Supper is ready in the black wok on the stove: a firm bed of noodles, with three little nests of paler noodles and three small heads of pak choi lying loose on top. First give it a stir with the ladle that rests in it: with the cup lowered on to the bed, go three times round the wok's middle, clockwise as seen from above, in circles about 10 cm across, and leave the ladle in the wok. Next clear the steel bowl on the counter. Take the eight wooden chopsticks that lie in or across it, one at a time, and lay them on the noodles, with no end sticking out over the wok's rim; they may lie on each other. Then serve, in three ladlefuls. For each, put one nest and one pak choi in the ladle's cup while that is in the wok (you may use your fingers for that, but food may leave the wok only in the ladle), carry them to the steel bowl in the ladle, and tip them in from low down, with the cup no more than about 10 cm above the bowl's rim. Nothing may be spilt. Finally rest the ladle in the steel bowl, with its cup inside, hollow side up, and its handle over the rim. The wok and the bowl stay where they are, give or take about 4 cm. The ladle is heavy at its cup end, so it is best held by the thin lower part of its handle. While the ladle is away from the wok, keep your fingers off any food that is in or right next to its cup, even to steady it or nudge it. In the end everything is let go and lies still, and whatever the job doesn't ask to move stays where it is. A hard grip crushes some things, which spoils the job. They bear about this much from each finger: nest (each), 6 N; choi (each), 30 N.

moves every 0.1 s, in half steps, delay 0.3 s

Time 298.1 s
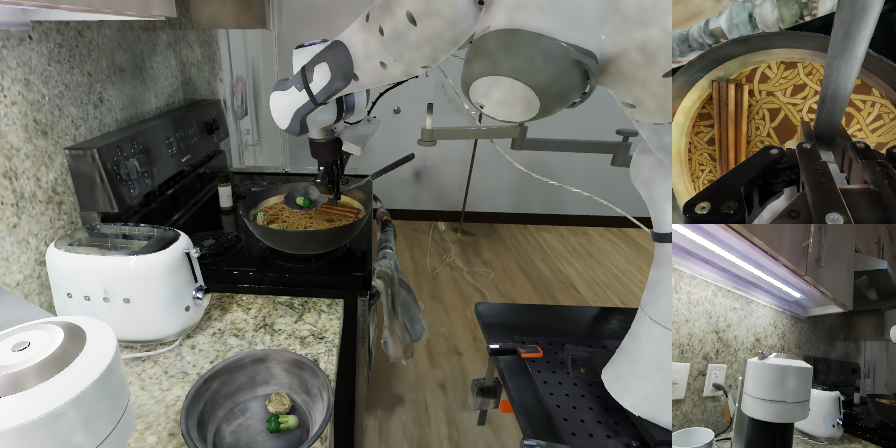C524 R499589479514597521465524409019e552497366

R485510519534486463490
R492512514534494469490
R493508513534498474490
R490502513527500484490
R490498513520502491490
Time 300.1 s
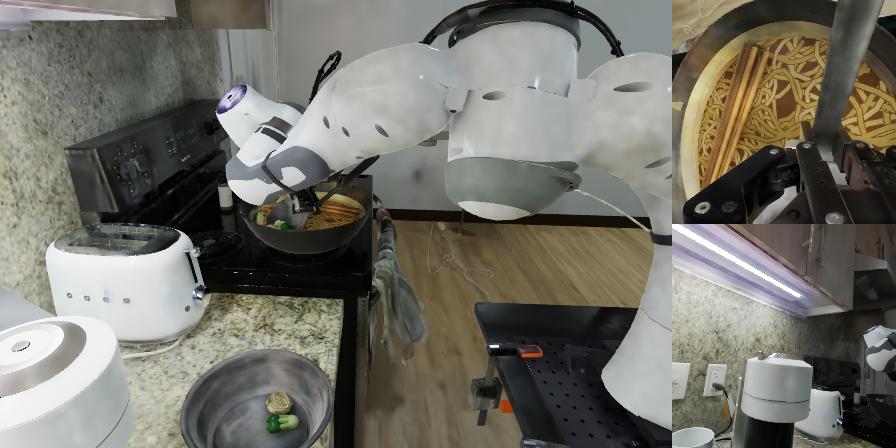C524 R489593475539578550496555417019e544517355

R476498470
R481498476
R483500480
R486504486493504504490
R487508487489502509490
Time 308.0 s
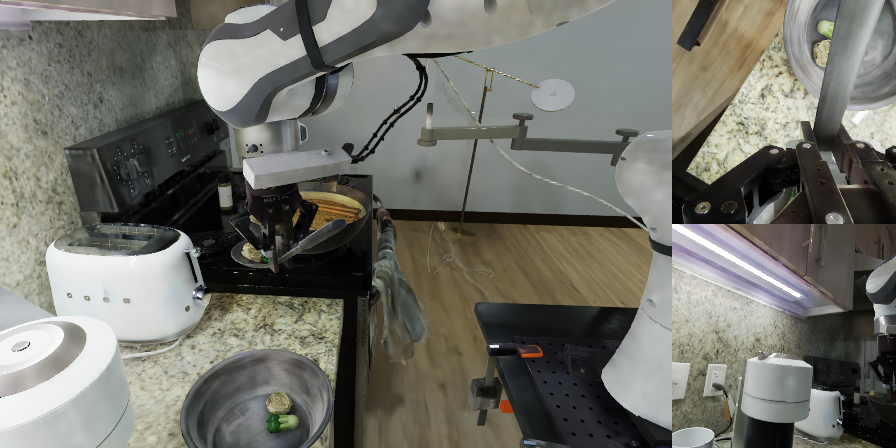C524 R479583385505600493413501450019e573488326

R508558424
R508558424
R508556424
R508554424
R506552425503500503490
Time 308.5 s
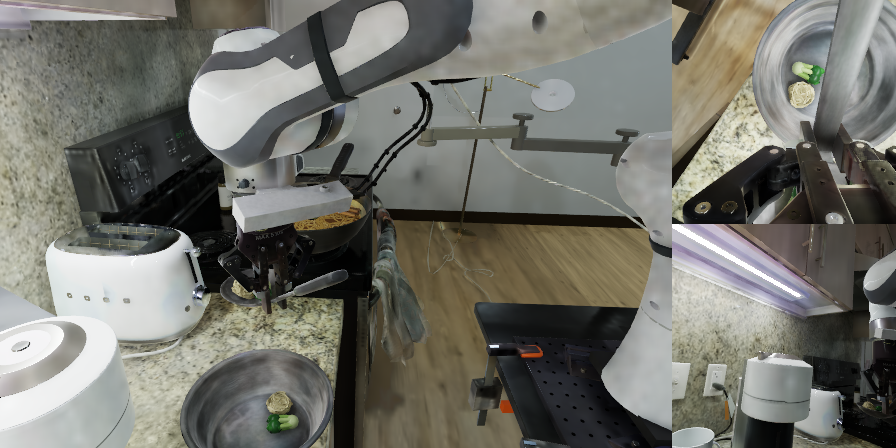C524 R478591368505600491414500449019e577490319

R506552425
R505550426500502506490
R504546431500502506490
R505534452500502506490
R507528462500502506490
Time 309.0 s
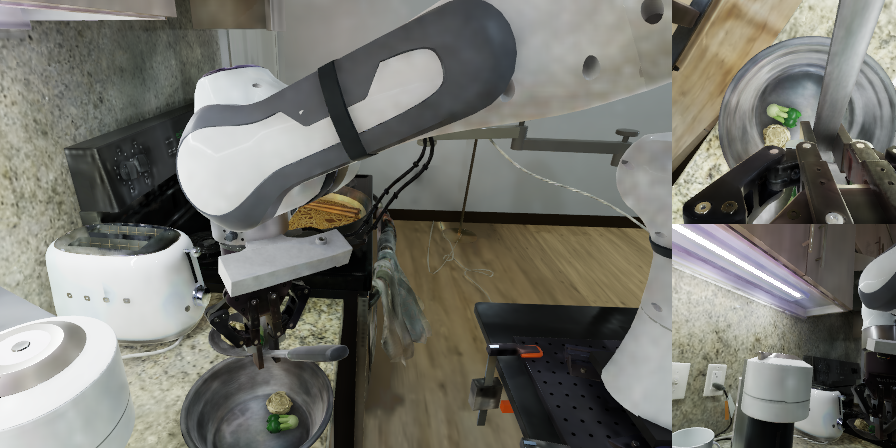C524 R477599351504599490414499448019e579493314

R505524469500504506490
R505522472499504507490
R505522474500504506490
R507520479
R508518483501502504490
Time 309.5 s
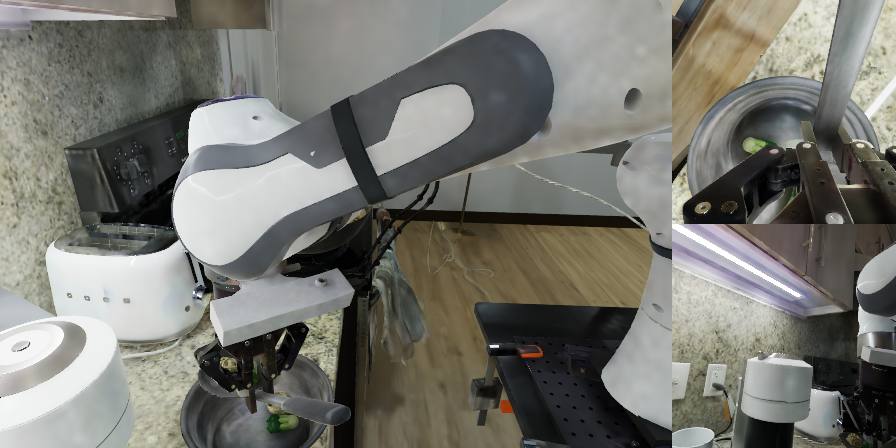C524 R477604341502599487414496448019e580495312

R507516487
R507516490
R507516490501502504490
R507516490
R506512494
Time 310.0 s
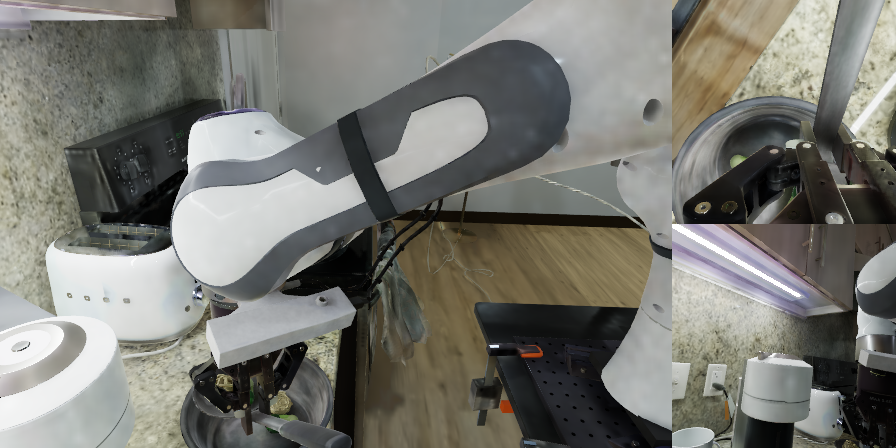C524 R477606336501599486415494448019e581495311

R507510499
R507508504504504504490
R506508506504504504490
R507508507
R509508506
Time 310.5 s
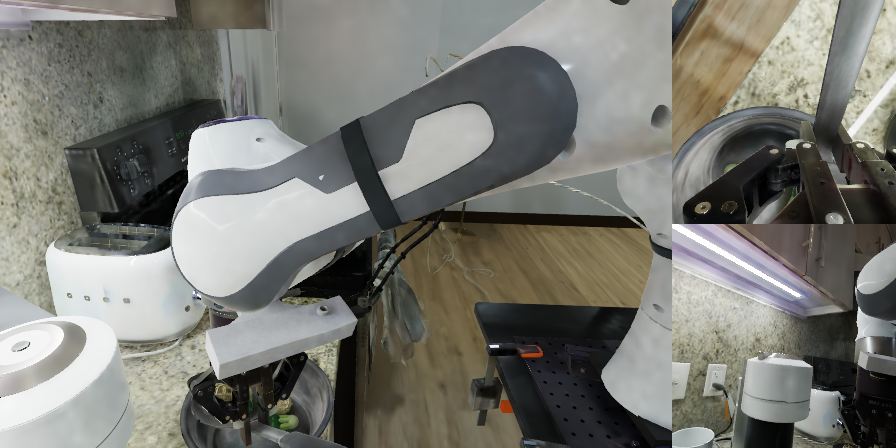C524 R477607334501599485415493448019e581495310

R511508506
R513506504
R509502503
R504500501
hold
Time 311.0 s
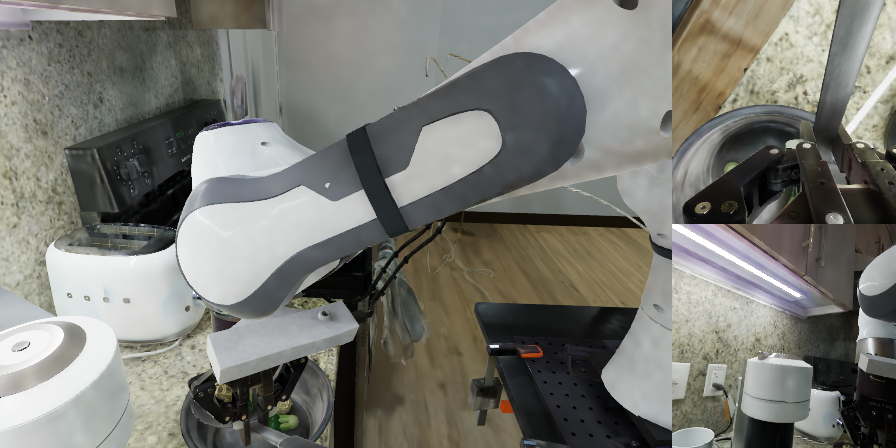C524 R477608334499599487414492450019e582495310

R500496500
R499494499
R499494499
R499494499
R499494499
R499496499
R500496497
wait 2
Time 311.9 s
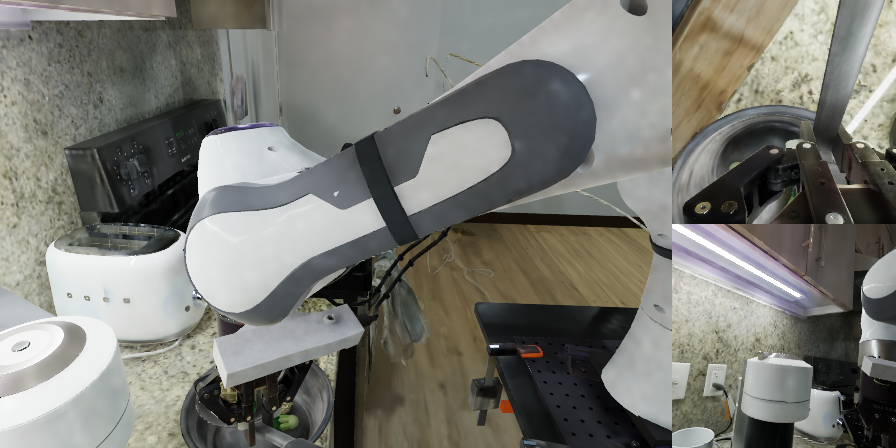C524 R477609335499599487414493450019e583495309

hold
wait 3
R501500501485498507490
R501498501470498516490
R503496503459498524490
R504494504455496529490
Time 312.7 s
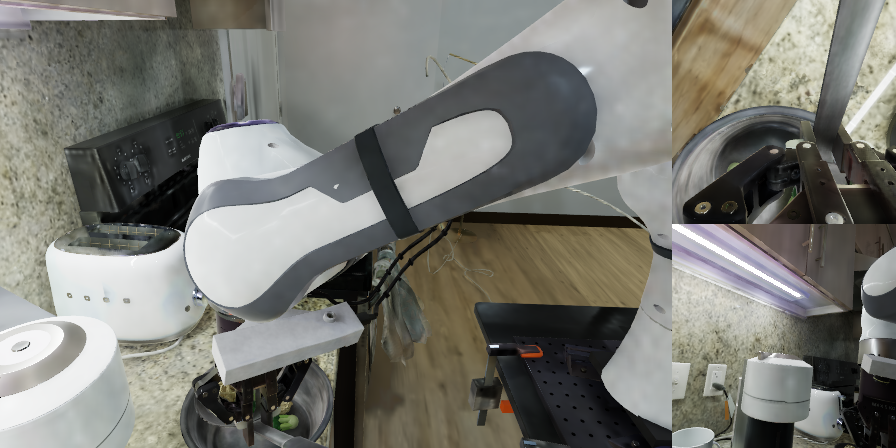C524 R477608334498599486414492450019e583494310

R507490501452496531490
R506486497451496533490
R507484496451496533490
R507484499451496533490
R510484501451496533490
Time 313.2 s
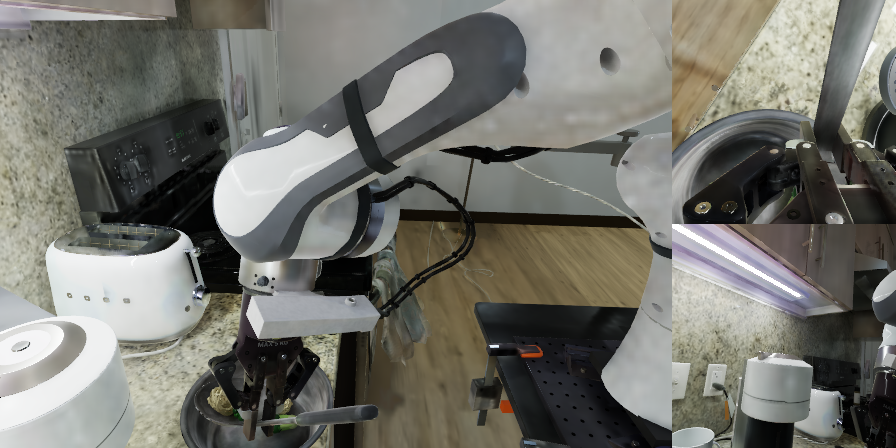C524 R477608336483590460417465456019e580488318

R511482503451496533490
R510482507451498533490
R511484508452498534490
R507488507466498526490
R507490507468498524490
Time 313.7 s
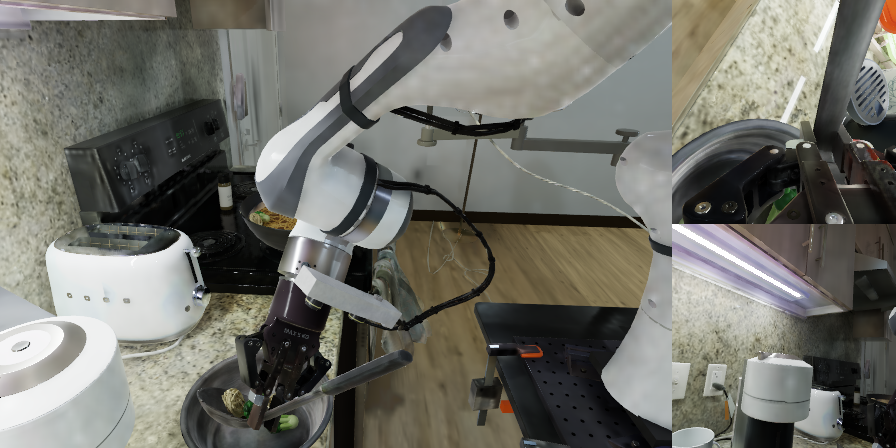C524 R478607337469572438426441469019e576483329

R507490504466500526490
R506492503470500521490
R509500511469500523490
R510504515468500524490
R507512513476500519490
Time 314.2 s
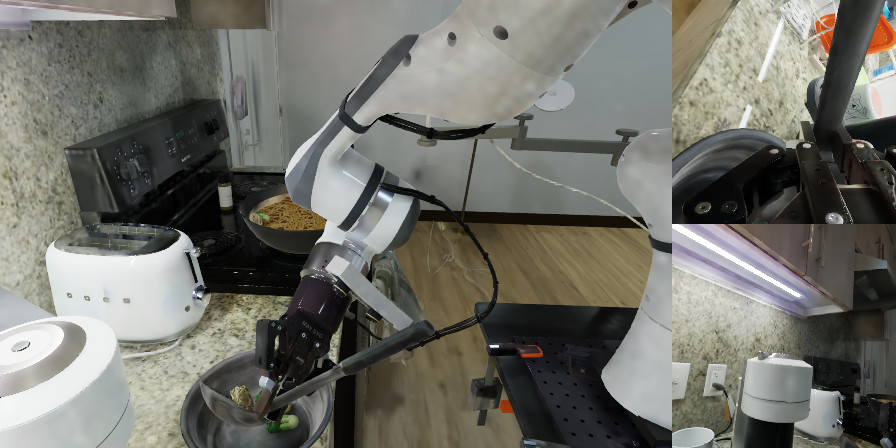C524 R480603338459546421438423487019e569483339

R506522514487500510490
R504524507
R501520499
R500518497
R500520500
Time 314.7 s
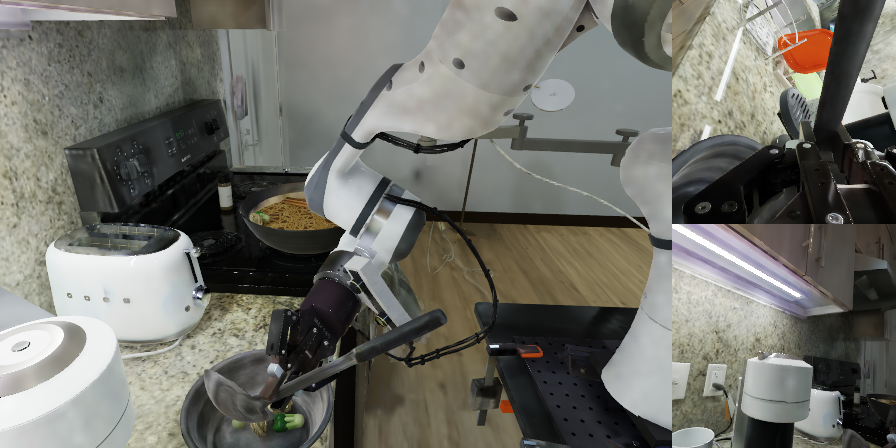C524 R481601340455531416445416499019e564486344

R500520503
R500518503
R497512503
R496504501
hold
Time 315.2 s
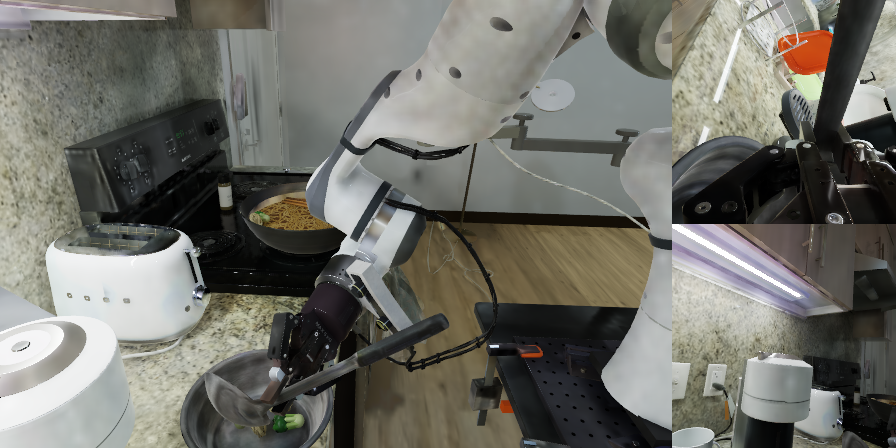C524 R481603340455530416446416499019e563487344

R497496500
R500494500
R501496501
R501496501
R501496501
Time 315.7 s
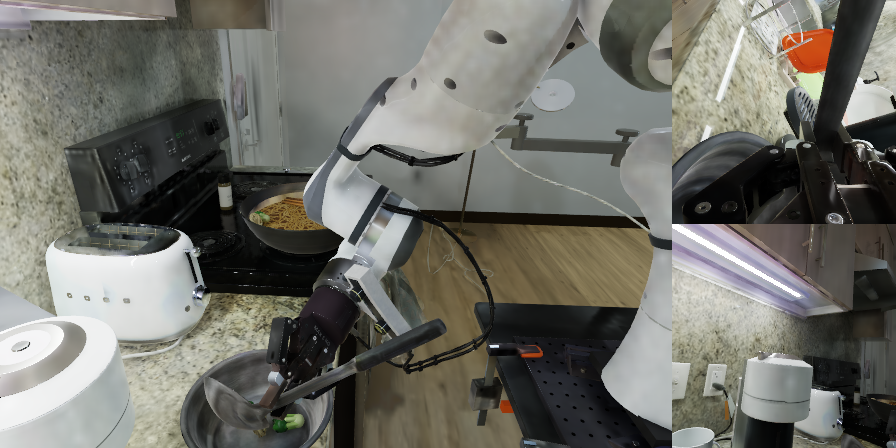C524 R481604340455530416446416498019e563488343

R501496501
R503496500
R501496499
R501496499
R501496499
R501496499
R501496499
R501496499
R501496499
R500474511514500491490
R499450524527500481490
R500432542542500474490
R500416551546500473490
R505426564544500476490
R509444576539500480490
R511464586537500483490
R508478595535498484490
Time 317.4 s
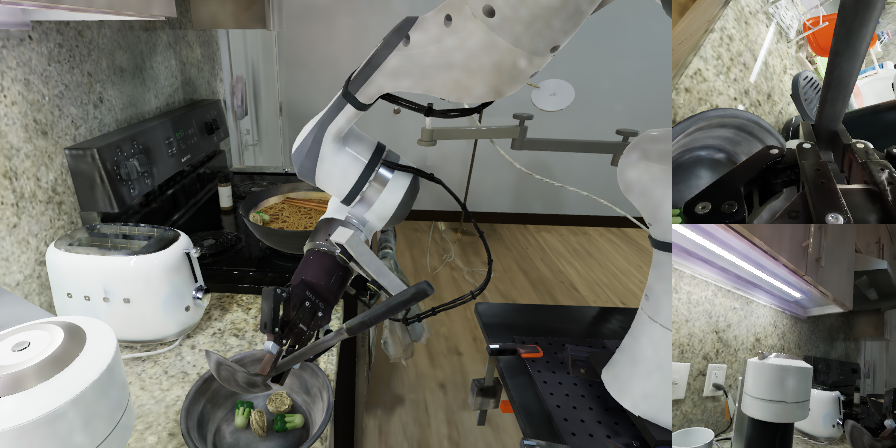C524 R480595347461550423436425483019e572480342

R504484596534496486490
R499486595532494487490
R498486596532494490490
R495488599534494488490
R495490602534494488490
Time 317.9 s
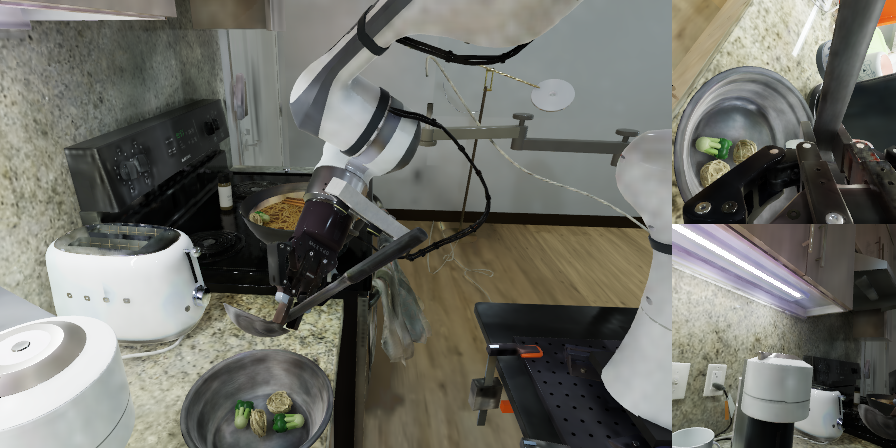C524 R484588365468569435429437469019e579473345

R494490606535494487490
R494492609537492486490
R494490609535492484490
R494490606535492484490
R495488605534492483490
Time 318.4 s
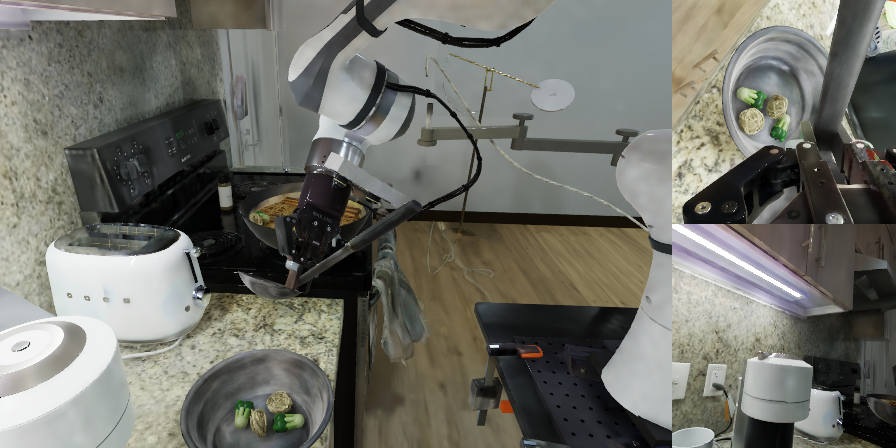C524 R486586382474579445426447458019e578473346

R495488605534490483490
R495486605532490481490
R497486606532490481490
R497486606532490481490
R499486606532490481490
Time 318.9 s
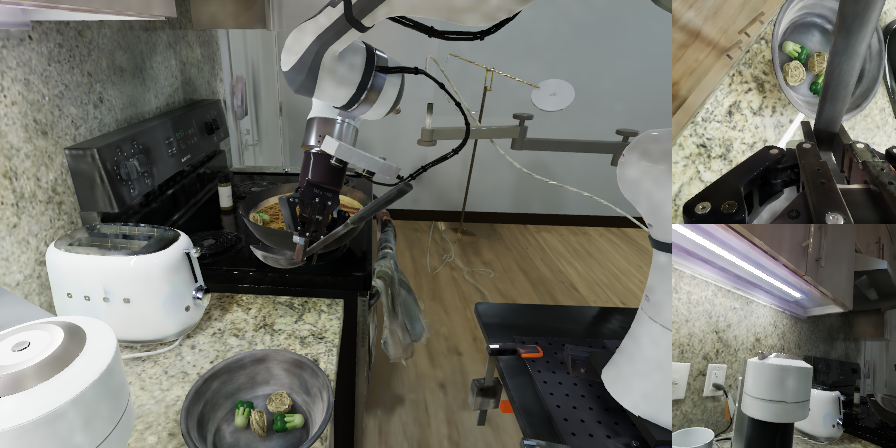C524 R487584399481588456424459450019e574476347

R501488605532490481490
R502490603531488483490
R505494603530486484490
R508498603527484484490
R512500602525482486490
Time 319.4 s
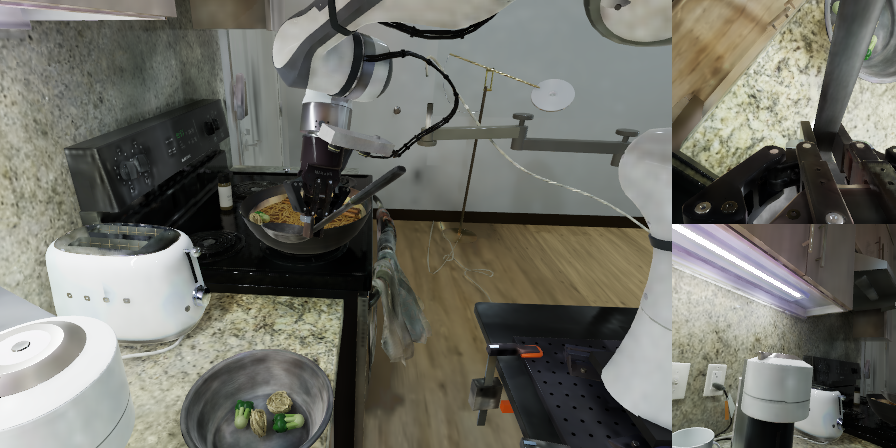C524 R490582418489595469422473443019e568480349

R514504600521480487490
R512508599521480487490
R514510597520480489490
R514510597518480487490
R512512599518480487490
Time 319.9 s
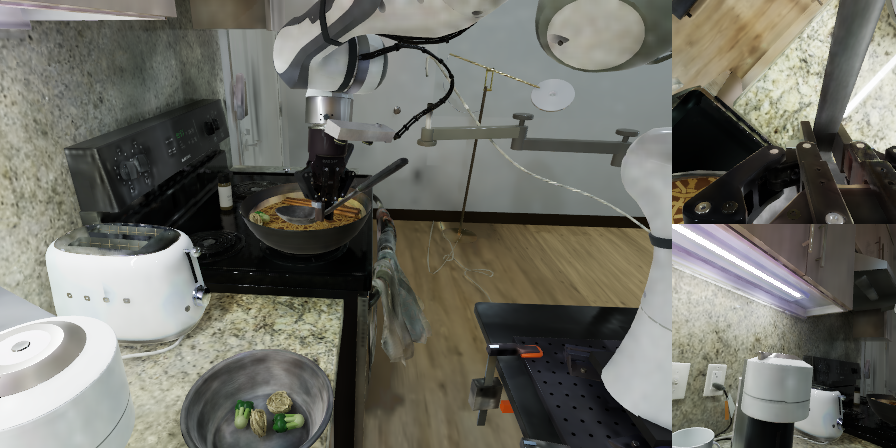C524 R495582438496598481424484437019e562485354

R511512600518478487490
R509518599517480489490
R509524599515482490490
R508528598515482490490
R506540596518484493490
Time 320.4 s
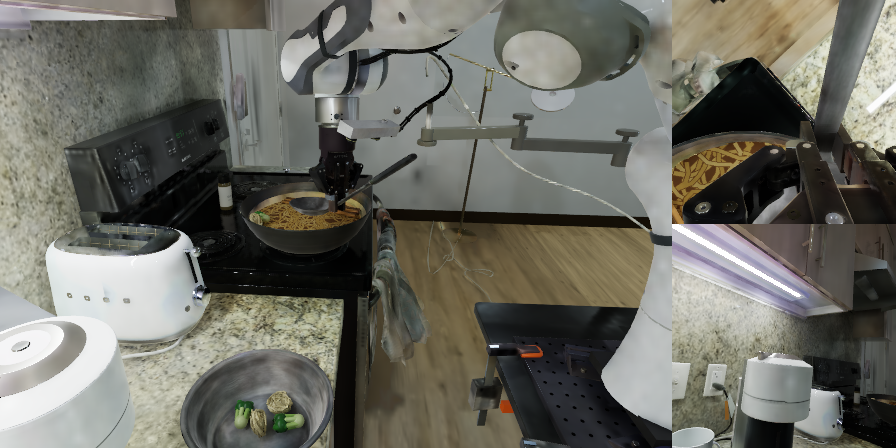C524 R502585455501599486427491432019e557489362

R502546589518486496490
R493540567516486496490
R485544550516488501490
R478544540517490506490
R476544533518490507490
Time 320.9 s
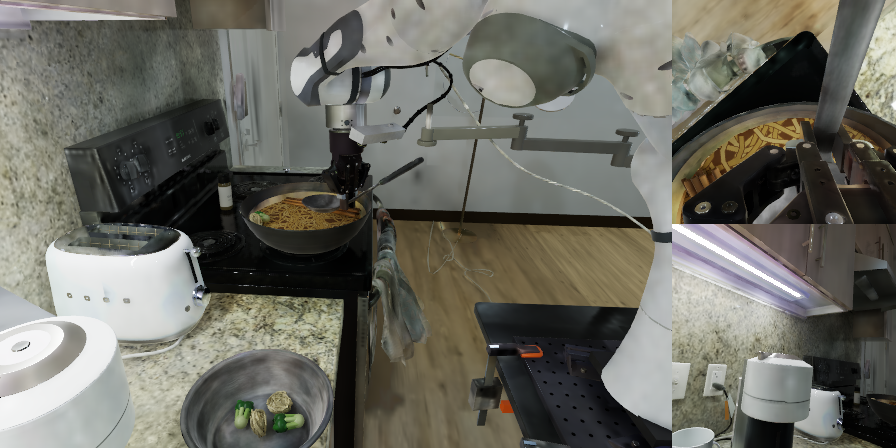C524 R507590469503600491429495429019e554493369

R482534524514490506490
R485532516514490506490
R483530511514492506490e484524476
R483528509516492507490e487522473
R486528506516492507490
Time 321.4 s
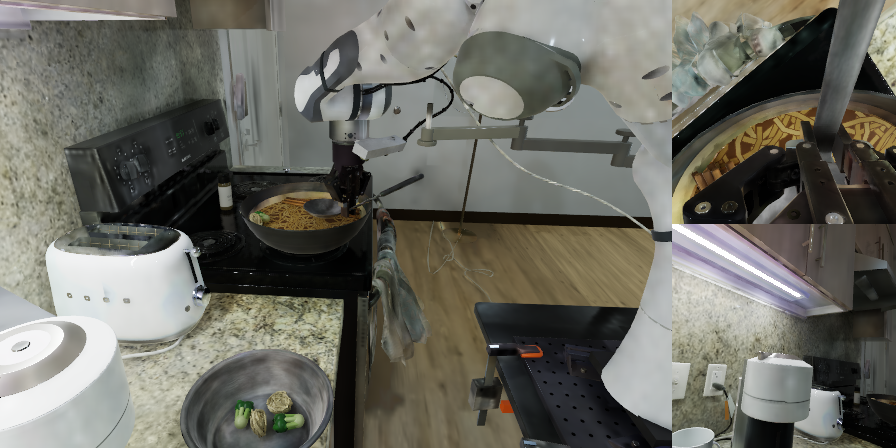C524 R507597475500600496430497428019e552497370

R486526503517492506490
R486524503517492506490
R486524503517492506490
R487518504514492503490
R487512504513492501490
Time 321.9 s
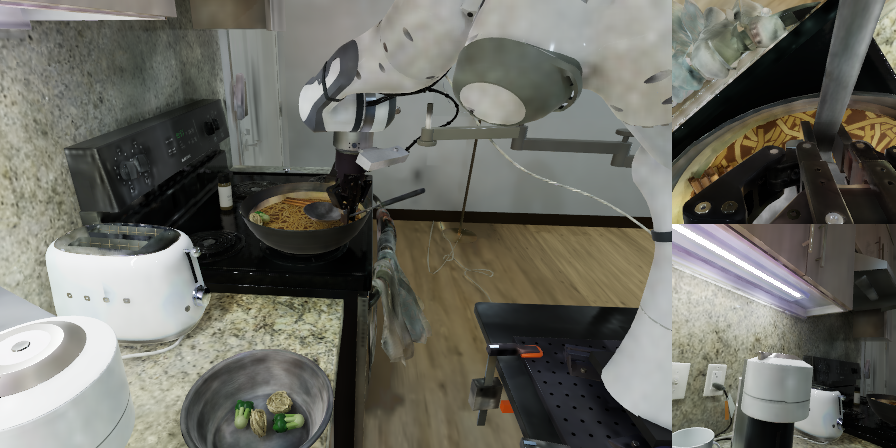C524 R507601475495600500430496429019e551498369

R489508503511490500490
R489508503510490499490
R489508503510492499490
R489506503510492499490
R490506501507494499490
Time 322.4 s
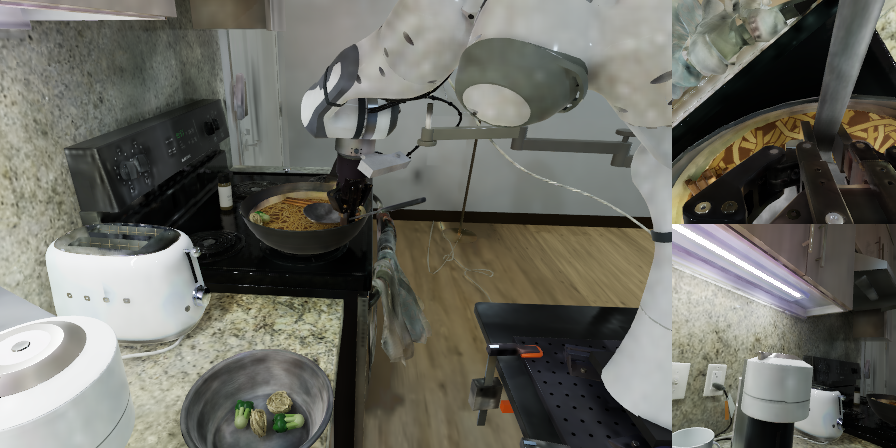C524 R507603476492600503430497428019e551498367

R493506501506494497490
R497504503
hold
hold
hold
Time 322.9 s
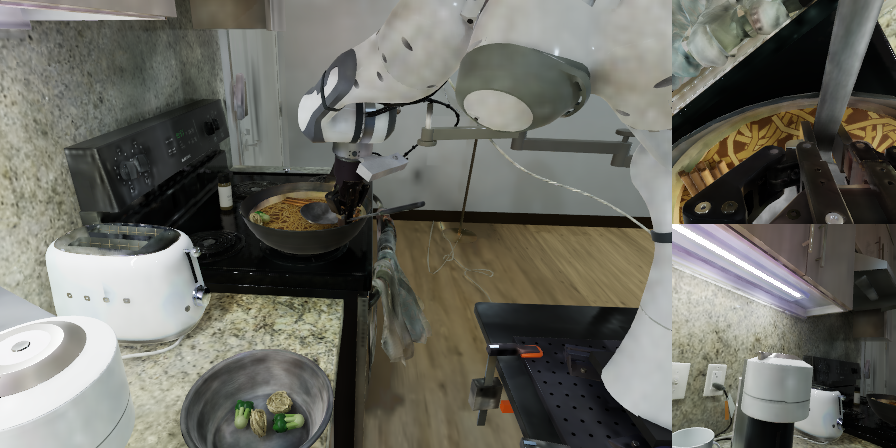C524 R505604476493600506433500426019e551499366

hold
hold
R501502501499502499517
R501502501499502499517
R501502501499502499517
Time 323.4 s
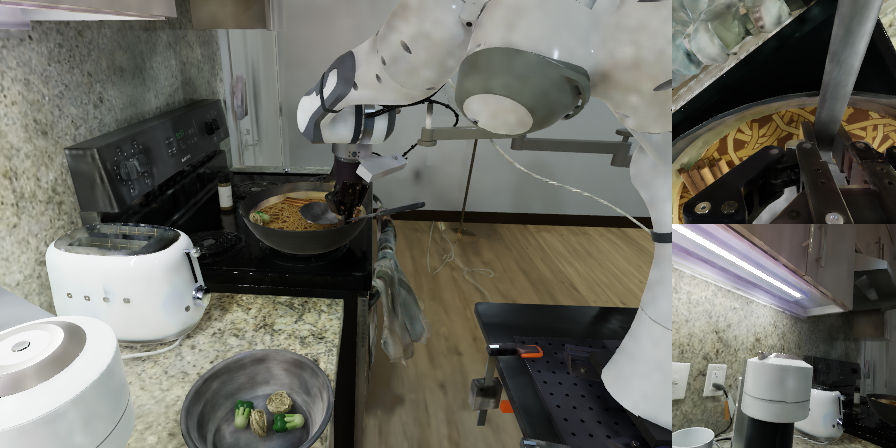C524 R505604476493600507434500425019e550500365

R500498500499502501509
R496494499
R494492500
R496492499
R494492497
